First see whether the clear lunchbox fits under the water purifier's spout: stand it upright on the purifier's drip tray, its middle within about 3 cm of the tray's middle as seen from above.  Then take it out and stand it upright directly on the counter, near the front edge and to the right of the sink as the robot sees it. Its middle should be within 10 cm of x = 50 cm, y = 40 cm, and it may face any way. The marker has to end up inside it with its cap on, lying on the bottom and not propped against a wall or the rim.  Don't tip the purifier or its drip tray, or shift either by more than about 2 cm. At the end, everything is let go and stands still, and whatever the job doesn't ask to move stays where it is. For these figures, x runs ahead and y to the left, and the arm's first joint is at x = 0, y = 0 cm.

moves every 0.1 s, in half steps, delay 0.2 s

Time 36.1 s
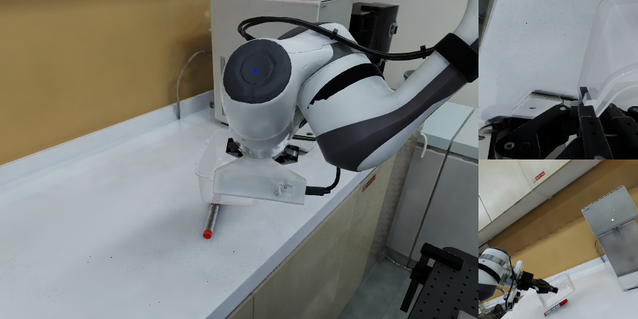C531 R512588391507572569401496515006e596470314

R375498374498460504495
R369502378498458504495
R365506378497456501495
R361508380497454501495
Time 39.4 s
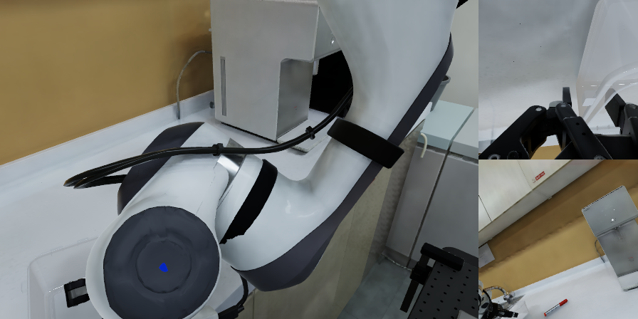C531 R457604335463573557413493452041e567479320

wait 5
R507478495
R510454489
R517418480
R527388473
R550398516484510492500
R573420564471520487500
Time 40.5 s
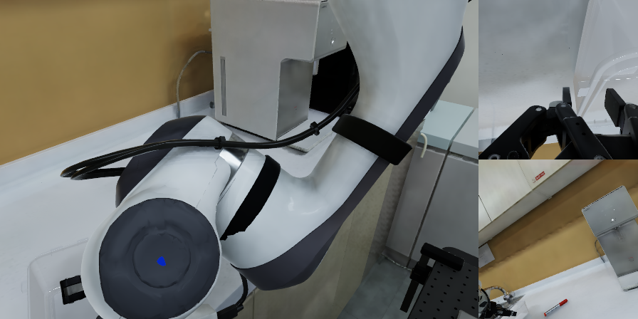C531 R457600334462573557412492453041e570477319

R587458616457528483505
R590486649451532482505
R588506659448534483506
R582514652446536484500
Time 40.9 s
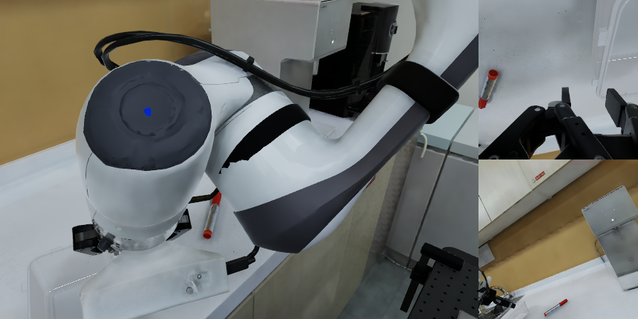C531 R465590342473583549407491465044e581473316

R578518643445534485506
R572516637444534487500
R560514629448532487500
R551514620449528485500
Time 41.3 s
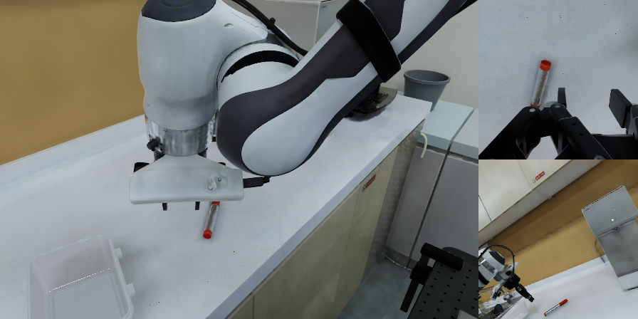C531 R479593367489595529401492489051e584472320

R533514591457522487500
R518514567464516491500
R501510534475508496500
R491504509483500498500
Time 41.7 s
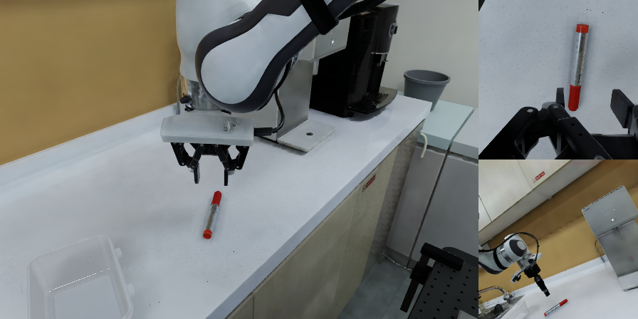C531 R489595386499600509400498507053e582474327

R488498496487496500500
R491494491489496499500
R491492491489496499500
R493494492491496500500
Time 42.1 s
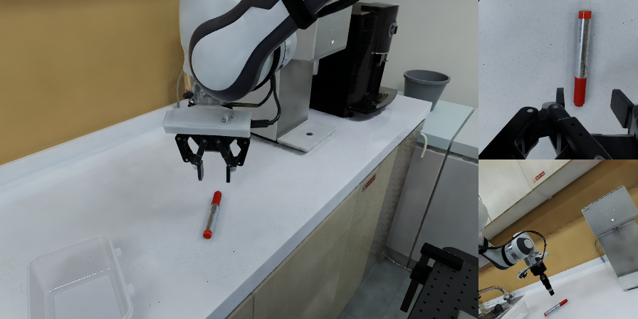C531 R490596390500600504401500511053e580475331

R492496494493496501500
R496498498
hold
hold
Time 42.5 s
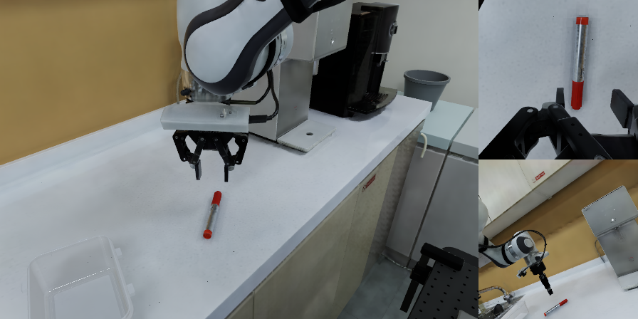C531 R489595389500600501400500509053e579475331

hold
hold
hold
hold
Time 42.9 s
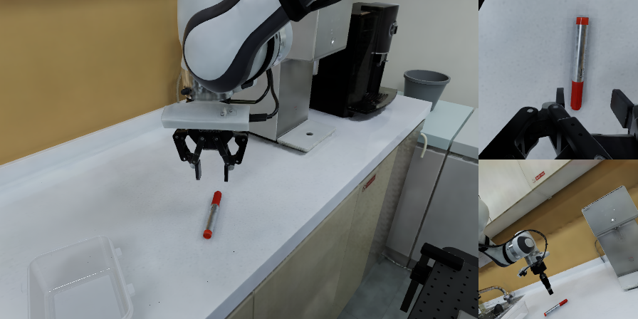C531 R489595389500600500400500509053e579476332

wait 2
R500528496
R498556490
R499584488500502500500
R496602489
R496596494504504502492
R497584496505504503492
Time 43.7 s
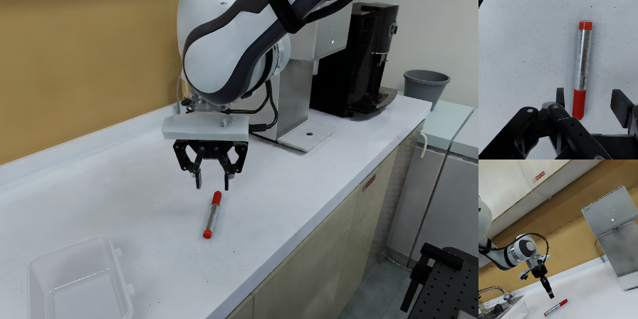C531 R489600388501600499400501508053e577476333

R496560500506504501492
R497544501506504501500
R498524504508502502493
R497512505508502502495
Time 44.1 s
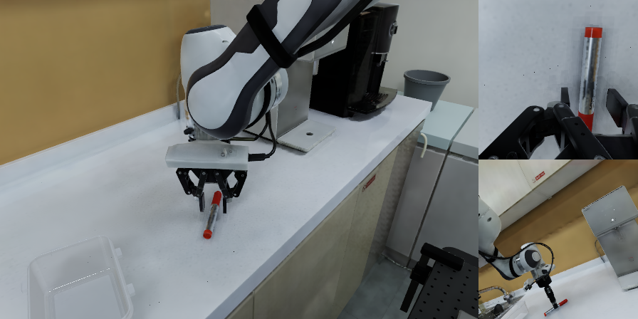C531 R489614387501600496400501509043e572480338

R498506504508502502500
R500504504509502500500
R500504504509502500500
R500504504509502500500
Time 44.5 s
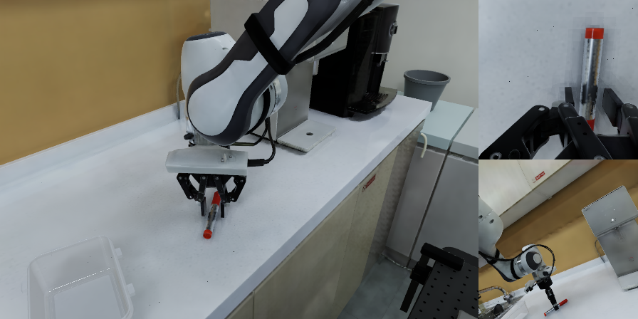C531 R489616387501600496400501509037e571481339

R500504500506502501500
R501504498
hold
R504498502
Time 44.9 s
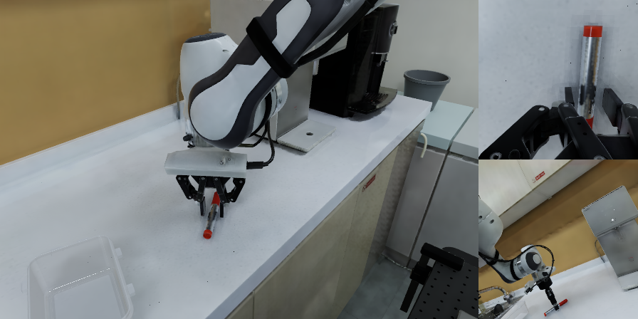C531 R488616387500600499400500510037e571481339

R504498502502500501464
R502496501500500500464
R502496501500500500467
R503496499500500500478
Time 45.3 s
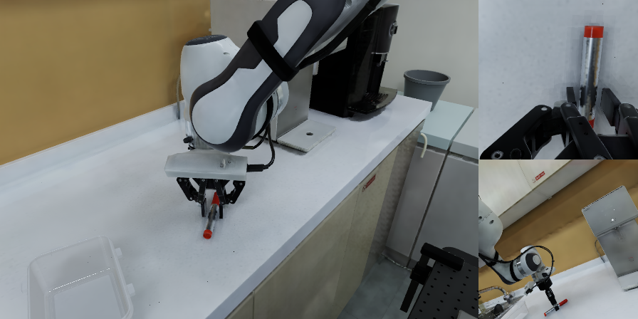C531 R489617387500600500400500510028e571481339

R503496499500500500485
R503496499500500500485
R503496499500500500485
R501496498
R501496498
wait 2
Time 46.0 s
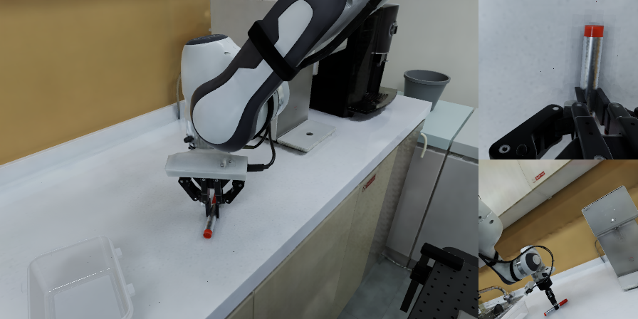C531 R489616387500600500401500510016e571481338

R501464498
R501430498
R494380486499496497490
R486342475498494499490
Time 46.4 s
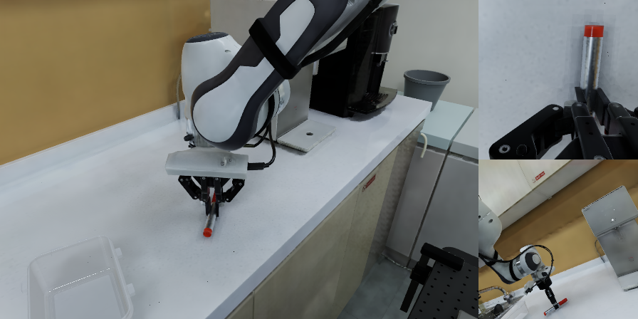C531 R489615387499600501401499510016e572480337

R457346435496482498490
R432366400496474500490
R409418366494462499490
R396462351491458500490
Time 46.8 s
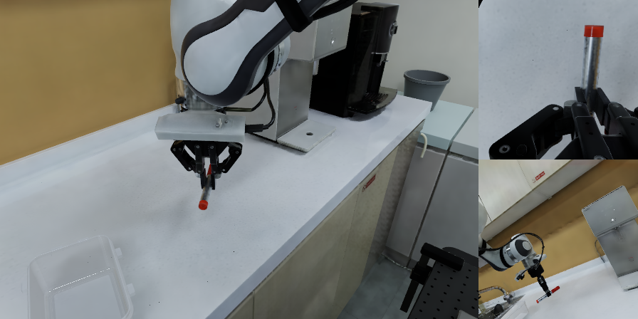C531 R486594384500600503400500506016e579475330

R390496350492454498490
R387510355490452497490
R383516360491452495490
R379518367494452495490
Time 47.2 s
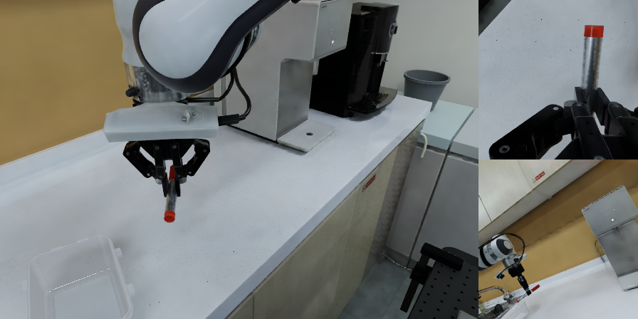C531 R473585361499600503401499487016e579474324

R381518377496454496490
R384518383496456496490
R402516410496462496490
R418514432494470495490
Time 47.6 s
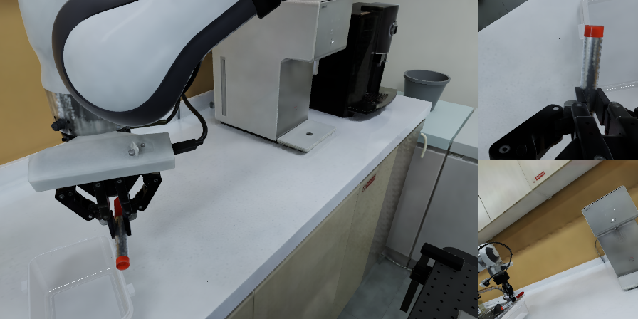C531 R458586338499600503406500466016e571477324

R443512467494480495490
R460510491495486497490
R473510504495490497490
R481508506496492496490
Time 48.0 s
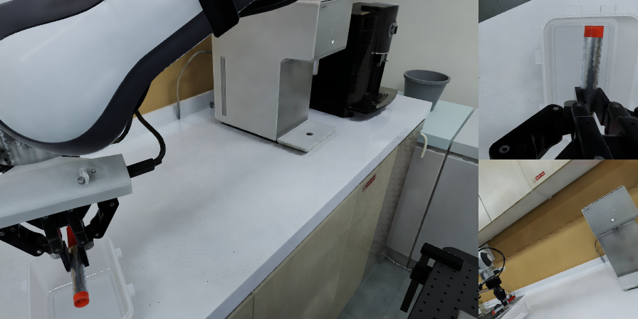C531 R449587327499600502411500455016e563481324

R486508506496494496490
R486508506497494496490
R487508504496496498490
R489506504
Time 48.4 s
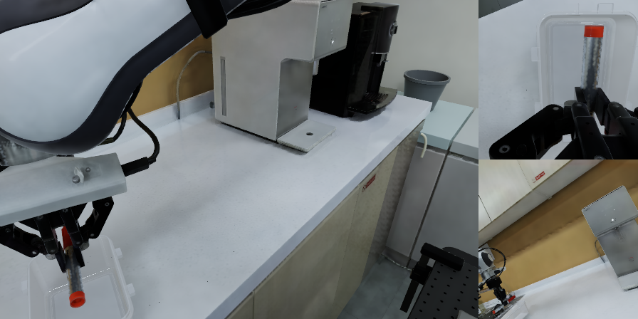C531 R447587327500600501412500453016e562482324

R495504502
hold
hold
R504496497
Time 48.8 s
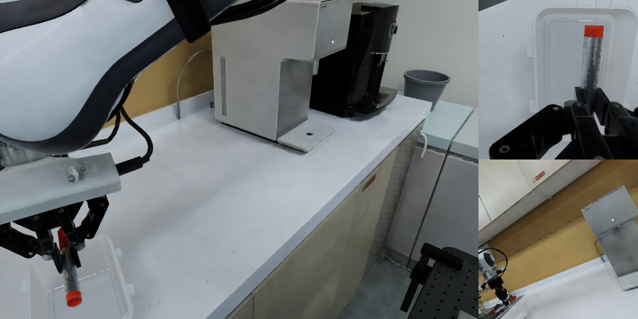C531 R446589328500600500412500452016e560484326

R504496497
R504498500
R504498500
R504498500
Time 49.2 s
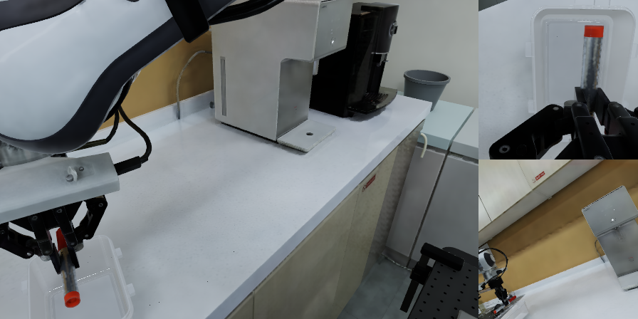C531 R445588328500600500413500451016e560484326

R504498500
R504498500
R504518502
R503538504
R503566504
R497588505
R493600505
R489600504
R487590503
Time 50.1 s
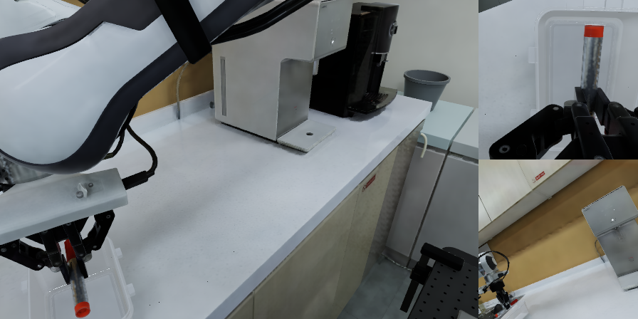C531 R447595328502600500413502451016e558485327

R488580501
R487564500
R487550498502504505490
R487534498502502505490
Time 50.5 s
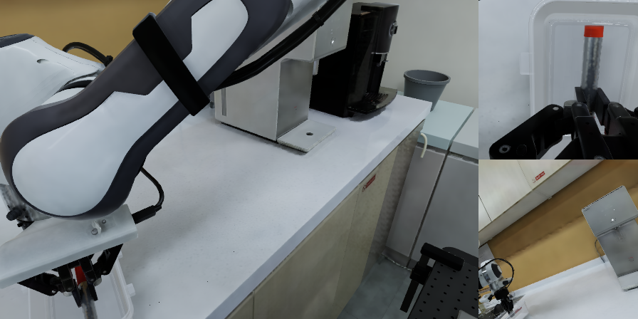C531 R447606328502600499413501450016e554489329

R487522498504504504490
R489514499504504504490
R489512499504504504490
R488510496503504504490
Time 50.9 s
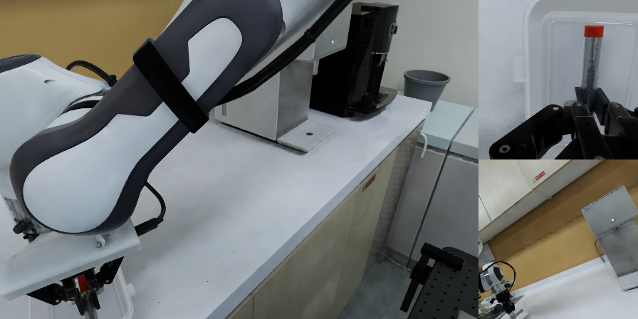C531 R447611329502600498413501450016e552491330

R488510496503504504490
R490510497
R495510497
R496506500
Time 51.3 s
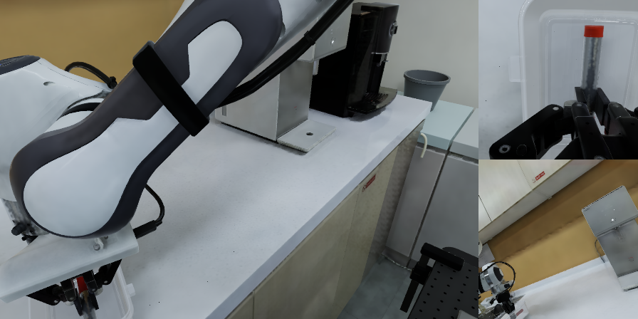C531 R446612328501600499413501451016e552491330

hold
hold
hold
hold
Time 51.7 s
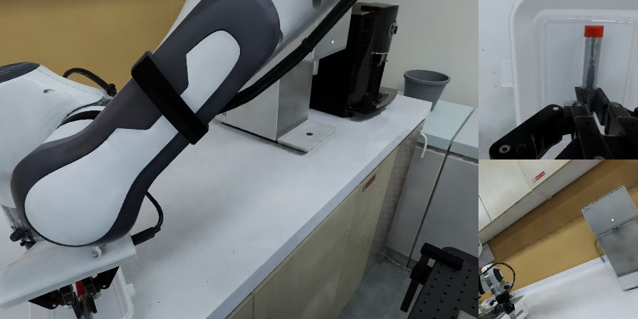C531 R446613328501600500412501452016e551491329

hold
R500498500500500500514
R500498500500500500511
R500498500500500500511
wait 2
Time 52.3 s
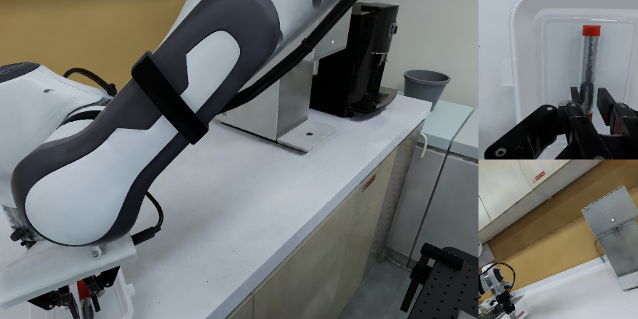C531 R446613328501600500412501452026e551491329

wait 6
R500476500
R500454500
R503418499
R510390498
R513366496499500497519
